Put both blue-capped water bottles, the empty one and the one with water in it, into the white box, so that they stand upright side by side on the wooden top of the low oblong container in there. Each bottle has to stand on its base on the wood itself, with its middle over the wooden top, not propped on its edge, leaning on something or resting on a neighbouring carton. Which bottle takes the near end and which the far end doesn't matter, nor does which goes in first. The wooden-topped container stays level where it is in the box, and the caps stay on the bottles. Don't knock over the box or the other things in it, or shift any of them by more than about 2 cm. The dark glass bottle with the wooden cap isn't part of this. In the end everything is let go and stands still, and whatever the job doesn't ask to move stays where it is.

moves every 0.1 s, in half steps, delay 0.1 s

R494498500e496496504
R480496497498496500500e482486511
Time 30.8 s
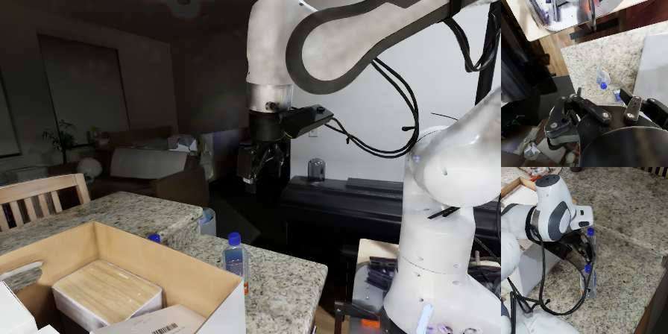C514 R507544381496597523436515425089e622455331

R458492495494494500500e461472527
R428488492490488500500e433456544
R396488491486484498500e400442563
R370494494484482495500e369434580
R350504499480482495500e341434595
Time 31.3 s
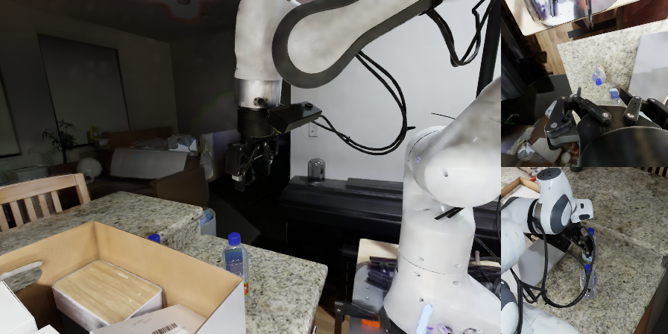C514 R499542380494598520440512421089e615452335

R334520507480482493500e316442604
R323538516480482493500e298456609
R317558526482484491500e286476607
R317576532484484491500e280500603
R323592536486486492500e285522595
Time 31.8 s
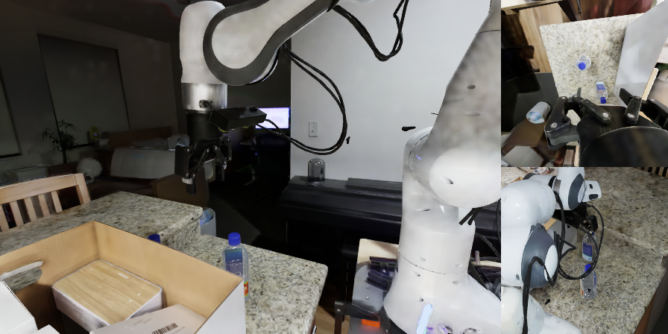C514 R472546380495600508448504415089e588444350

R333604538488486492500e295540585
R349608541492488492500e314554572
R369606540496488494500e336562559
R389594536498490496500e364562546
R413576531500492498500e397556533
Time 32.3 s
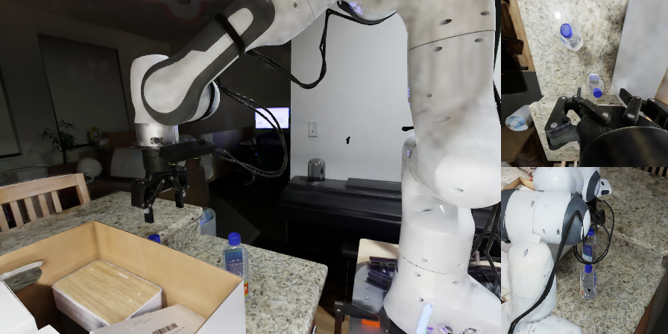C514 R447565385499600500453500412089e556449364

R437550524502494498500e429540520
R459522517502494500500e460524511
R474502511504496502500
R484492509
R490490510
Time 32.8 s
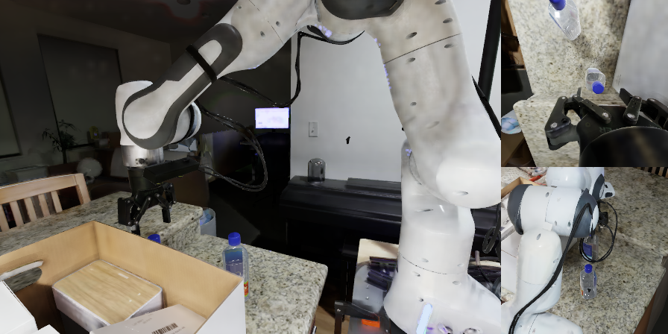C514 R438574388501600498454499411089e543456368

R494492510
R496494510
R498496508
R498498504
hold
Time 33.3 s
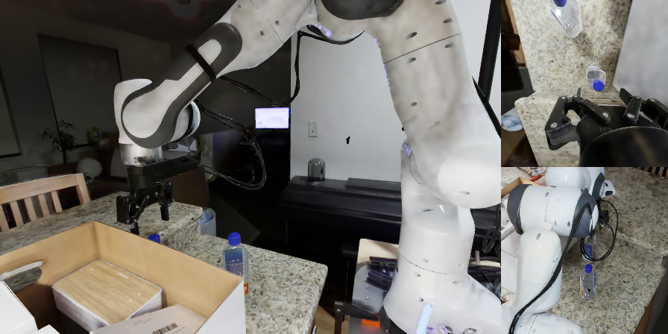C514 R437573389500600500455500411089e543456368

hold
hold
hold
R502514498500500500486
R504528496500500500486
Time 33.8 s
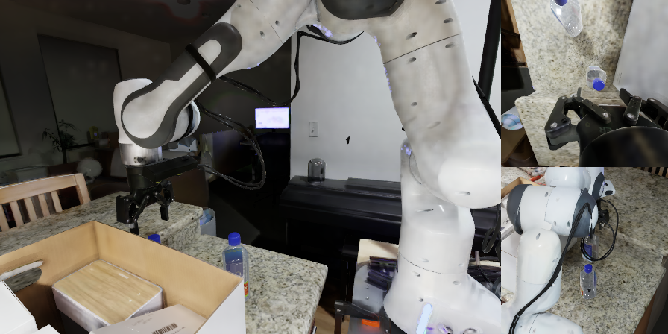C514 R437573389500600500456500410088e543456368

R504540496500500500488
R506550496
R506546496
R506538498
R506526498
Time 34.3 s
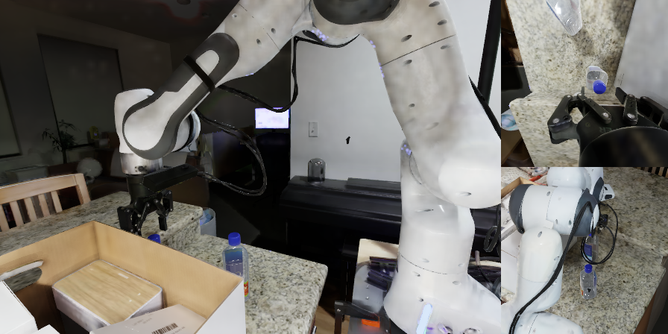C514 R436579389500600500456500410074e541457368

R506518498
R508512498
R508510496
R508510496500500498460
R508508496500500498460
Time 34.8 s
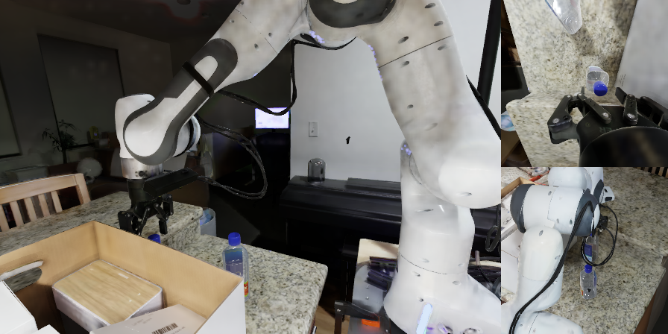C514 R436581389500600500456500410073e540458368

R508508496500502498460
R508508498498502500460
R508508498498502500460
R508506498498502500460
R504504498500502500465
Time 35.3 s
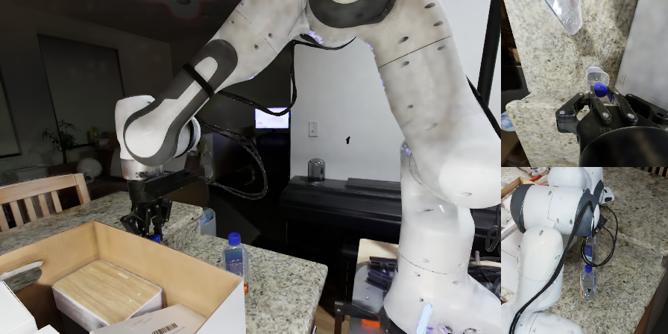C514 R437582389500600501456501410033e540458368

R504502498500502500470
R504502498500502500471
R504502498500502500471
R504502498
R504502498
R504502498
R504502498
R504482498
R504462498
R504422496
R504382496
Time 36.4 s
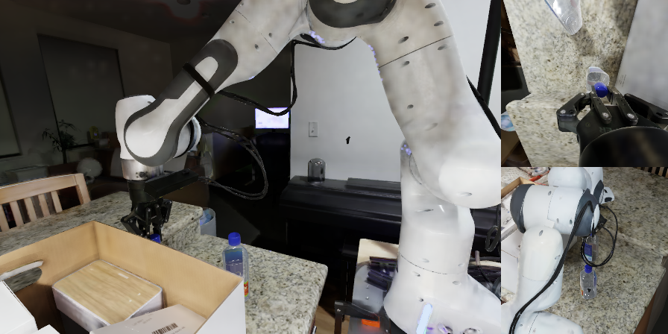C514 R437581389500600501456500410030e541457368

R506346492
R504324488498504498490
R503318484496504498490
R501320480496506496490
R501326478494506496490
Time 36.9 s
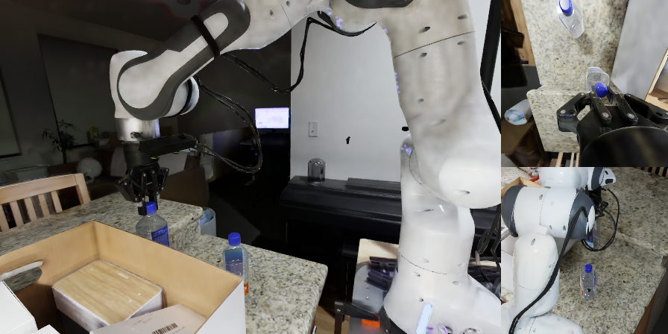C514 R436557389498600502455501411030e549452365

R499330476494506496490
R493334470494506496490
R489336466494506496490
R474352439494506496490
R461366415494504496490
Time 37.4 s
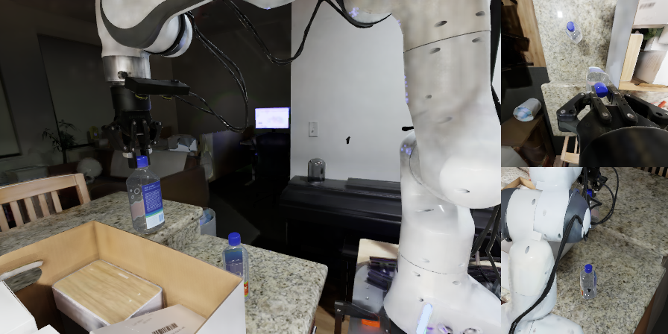C514 R435528387499600502452501412030e554449363

R453406400494504496490
R445442398496504496490
R443470406496504494490
R456486439496504494490
R458490447498504494490
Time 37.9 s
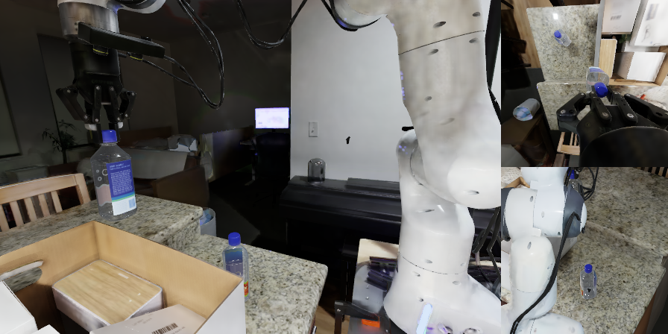C514 R428514369498600501450499413030e550451361

R462488451500504494490
R466484449500502494490
R470484451
R477484465
R481484475
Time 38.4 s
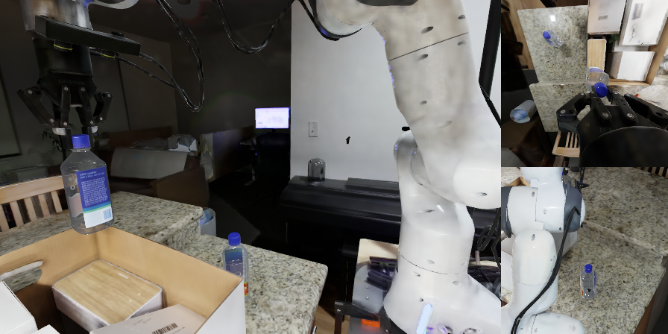C514 R422515359498600500449499414030e543455360

R485484479
R487484480
R489484480
R489484482
R491484482
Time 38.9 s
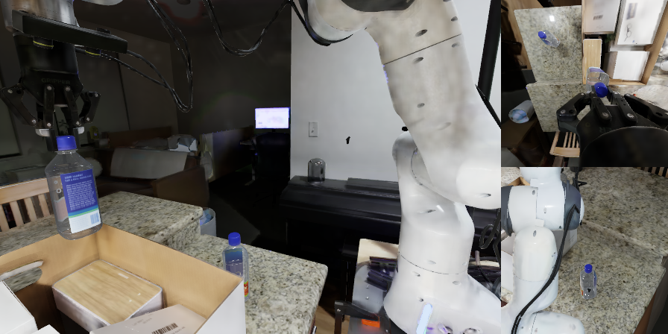C514 R419515355498600499449499414030e540457359

R491486484
R492486486
R496486492
R498486496
R502486498
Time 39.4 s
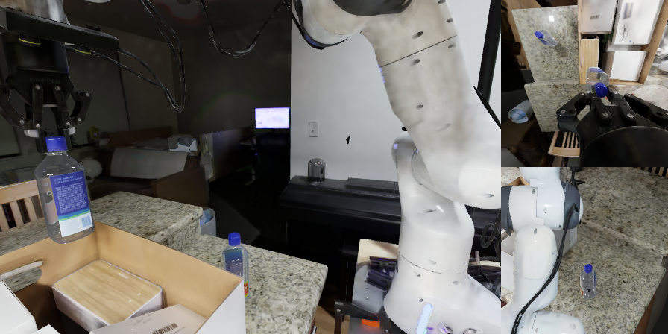C514 R417515353498600499449499414030e538458358

R502486500
R504486500
R504486500
R502486498
R498488500
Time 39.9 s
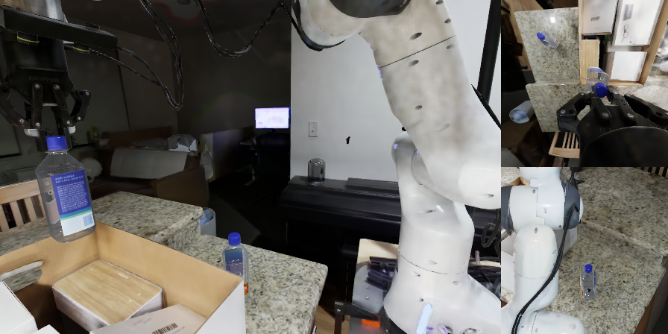C514 R418514352500600500449500414030e537459358

R498492500
R498496502
hold
hold
hold
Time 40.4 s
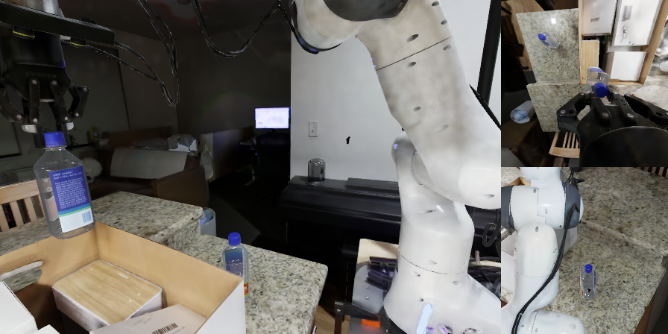C514 R417513352500600500449500414030e536460358

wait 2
R504524498
R506546498
R506570498500498500490
R502586498500496502490
R502592500
R504590500500496504490
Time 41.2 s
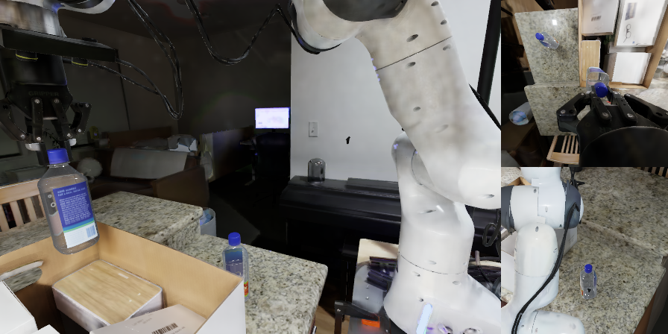C514 R417521352502600500449501414030e536460358

R506582502500496506490
R506576504500496506490
R506560504500496506490
R508546504500496506490
R506530504500496506490
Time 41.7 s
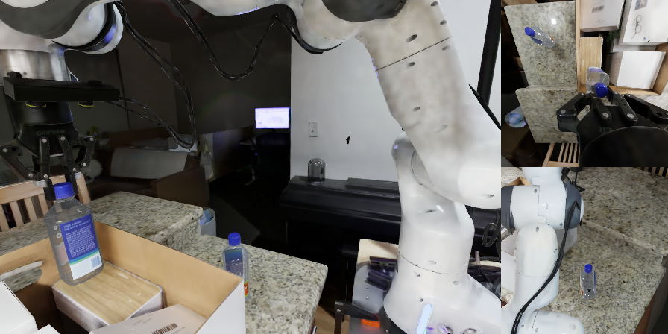C514 R417536351503600500450501414030e536460359

R506520504500498506490
R506514504
R506512506
R506510506
R506510504
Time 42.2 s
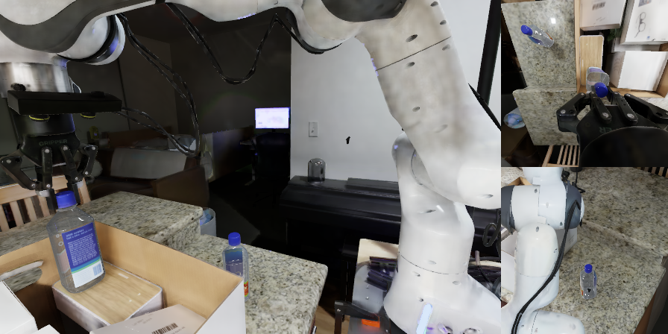C514 R417539351502600500450501414030e536460359

R506508504
R506506504
R506506504502498504525
R506506504502498504526
R508506504502498504525
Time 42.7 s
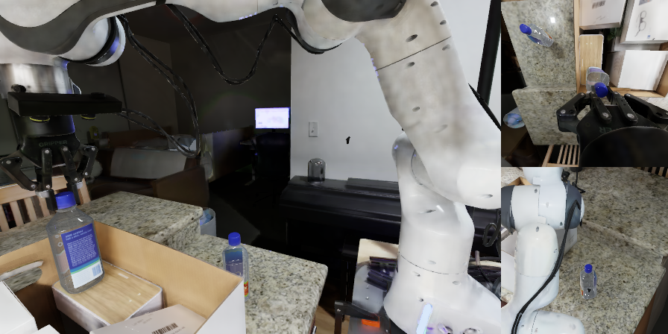C514 R417539352501600500450501414034e536460359

R512506504500498502518
R512504504500498500509
R510500502
R504498500
hold
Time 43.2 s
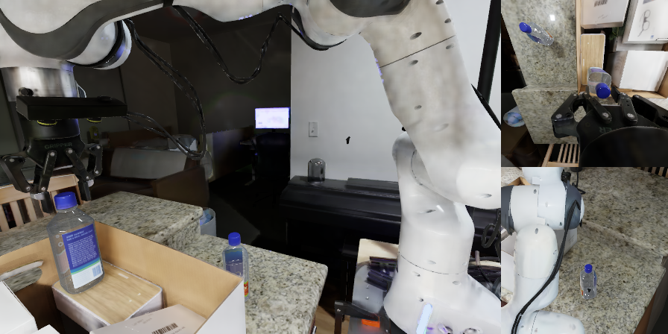C514 R418540352500600500450501413055e538459359

hold
R496502498
R496502498
R496502498
R496484498500500500533
R496468498500500500533
R506438504500500500531
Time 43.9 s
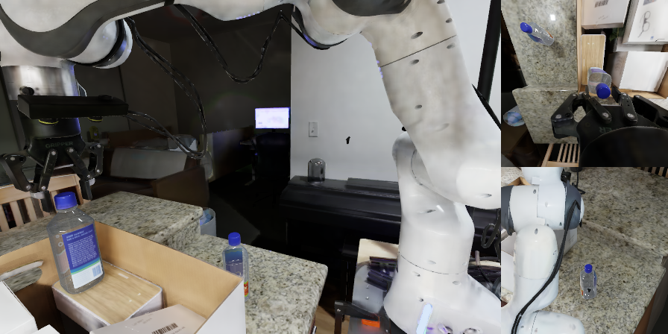C514 R418540352500600501451501413062e538458359

R520414513500500498522
R541404523498500496514
R559404534498500496505
R549434526
R538464513
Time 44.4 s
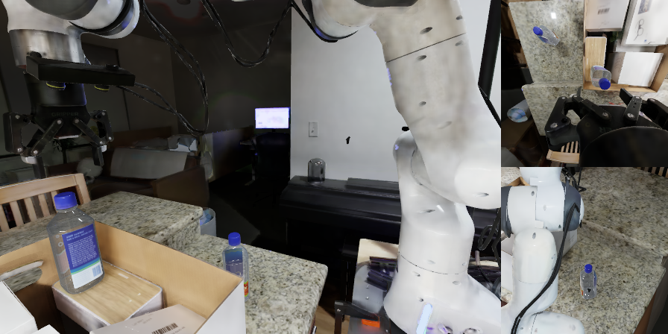C514 R421526356498600502451500413089e543455359

R526490501496500494500
R520504495496500494500
R516506493496500494500
R514502492496502494500
R512498496
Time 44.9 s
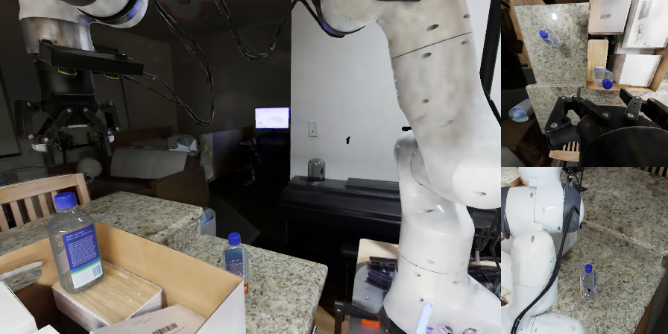C514 R424523357499600501451500413089e546453359

R506496498
R502494500
R500494502
R498494500
R496496500
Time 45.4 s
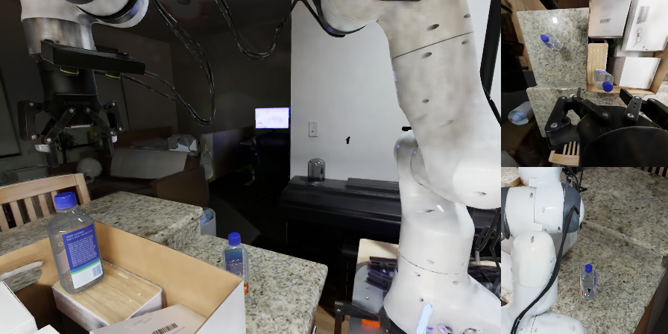C514 R426523357501600500451500413089e546453359

R496498500
R496500498
R496500498
R496500498
R496502498
R496502500
R496502500
R496502500
R496504500
R496504500
R496504500
hold
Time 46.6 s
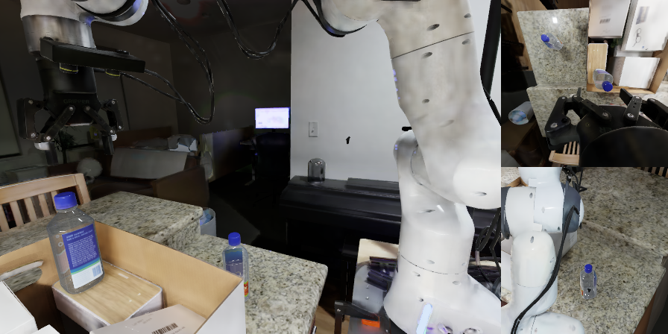C514 R426523357501600500451500413089e546453359

hold
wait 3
R504502502e506496500
R512512510500498500500e512492500
R523528525e524488503
R539548539502496500500e538480503
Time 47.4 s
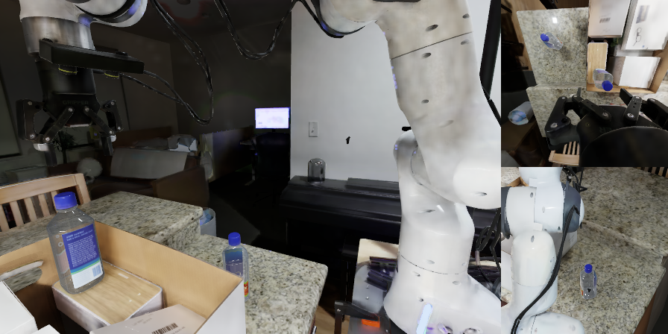C514 R425523358501600500450500413089e546453359

R558568552502494502500e556472504
R578582565502492504500e576462503
R604590575502490504500e594456499
R627596578500490506500e608452496
R648600577500492506500e620452492
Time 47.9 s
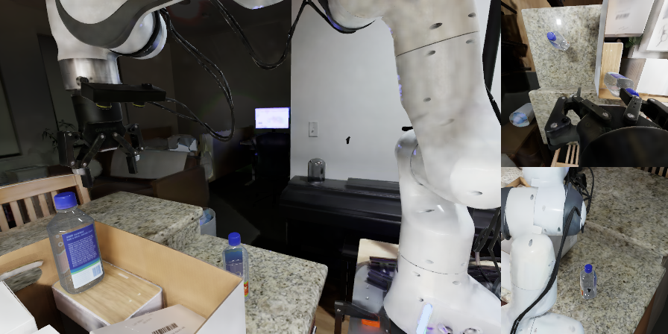C514 R433537368504600501452503412089e550451360

R664604573500492508500e626454488
R676606566500492508500e631458482
R682604556500494508500e629464478
R683598546500494510500e625470474
R675590536502494510500e619476472
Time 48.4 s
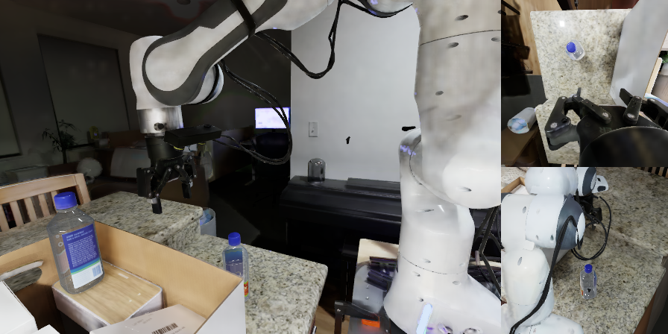C514 R458558382505600500454502411089e564446360

R663578525502494510500e611480470
R644562515502494510500e601486469
R618546508502494510500e587490473
R584528505502494510500e571492476
R554512502504496510500e555494480
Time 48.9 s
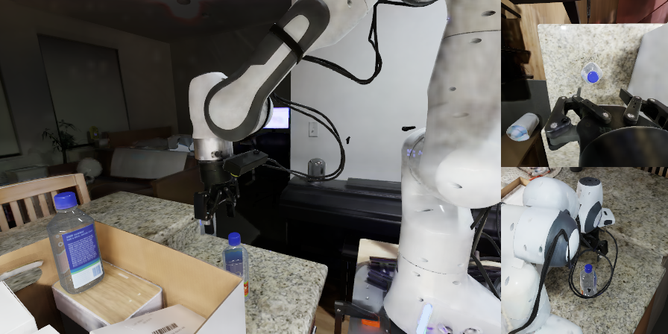C514 R482572387505600499454501411089e576443358

R532500501504496510500
R520496501504496510500
R516496503502496508500
R514496502502496508500
R514498502502496508500
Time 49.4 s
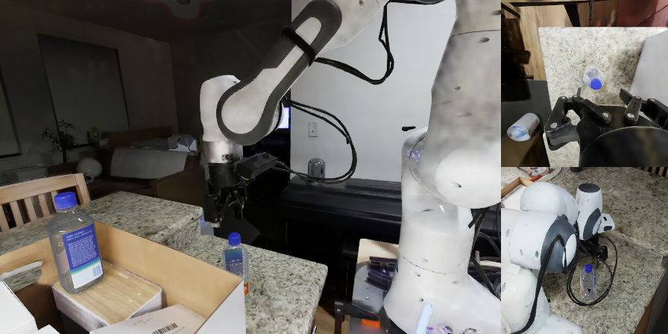C514 R486573387503600499454501411089e580443357

R514498502502496506500
R512498500
R508498498
hold
hold
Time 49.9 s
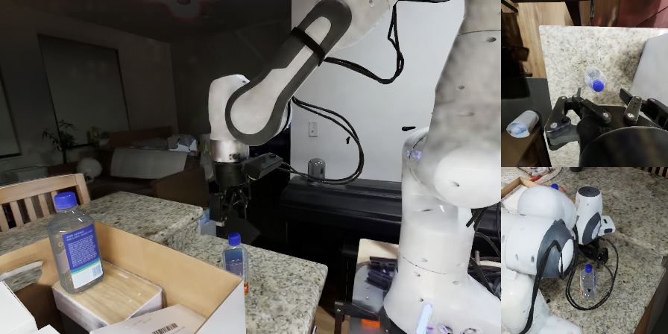C514 R488573388500600500456500410089e583443356

R496502500
R494502500
R496502502
R496502502
R496502502
R496502502
R496502500
R496502500
R496502500
R496502500
R494502502
R496502502
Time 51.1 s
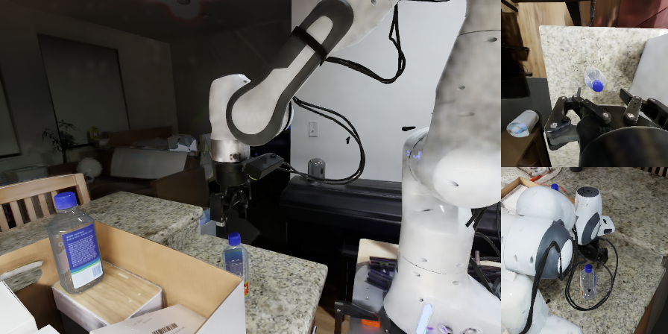C514 R488573387500600500456500410089e583443356

R496500500
hold
hold
hold
hold
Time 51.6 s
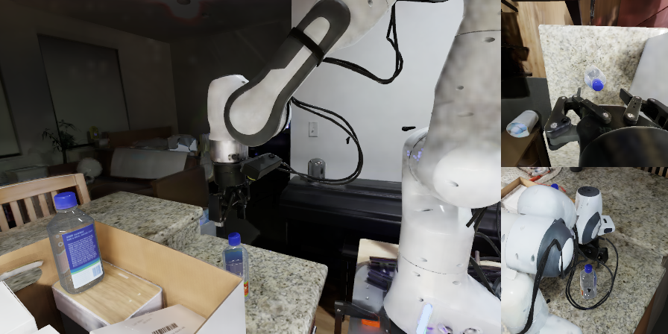C514 R487573388500600500456500410089e582443356

hold
R504512500500500500485
R504526500500500500485
R504538500500500500488
R504546500
R506544500
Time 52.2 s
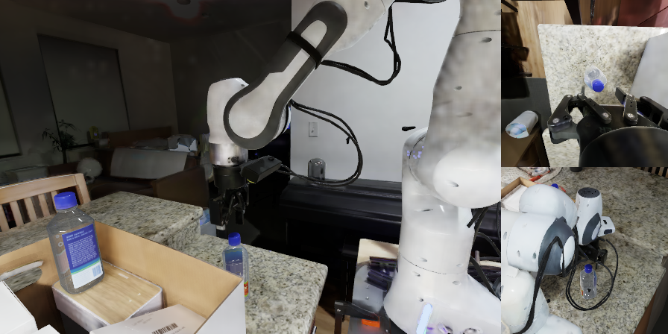C514 R487575388501600500456500410074e580443357

R506538500
R506526500
R506518500
R506512500
R508508500
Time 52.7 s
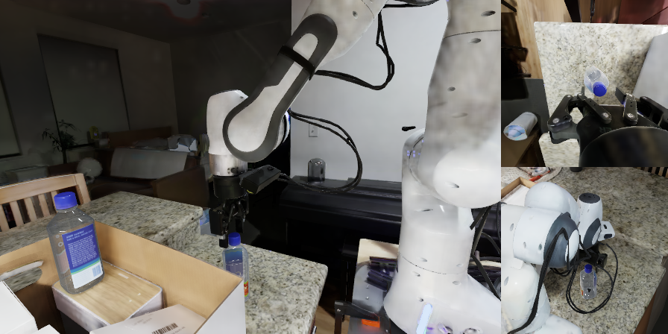C514 R487581388501600499456500410074e576443358

R508506500502500502460
R508506500502500502460
R508506500502500502460
R508506500502500502460
R508504500502500502460
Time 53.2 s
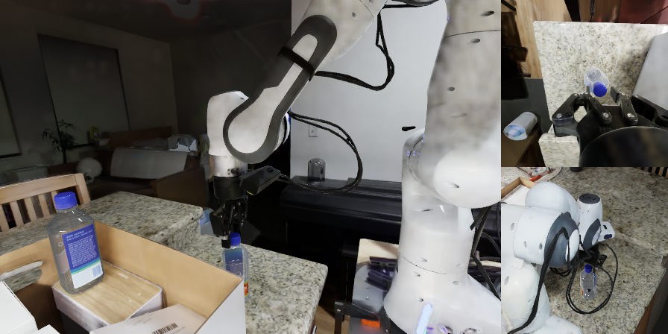C514 R487581388501600499456500410048e575443358

R506502500502500502460
R504498500502500500466
R504498500502500500470
R504498500502500500470
R504498500502500500470
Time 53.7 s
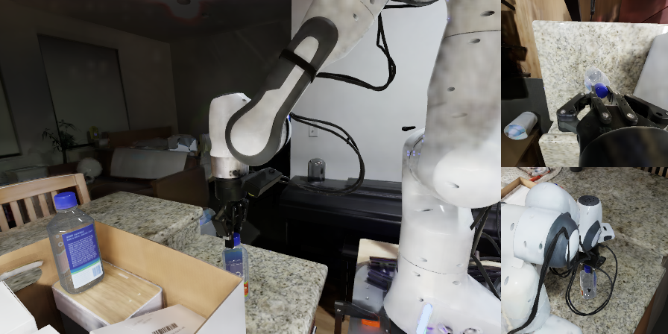C514 R487582388500600500456500410030e576443358

R504498500
hold
hold
hold
R502478502
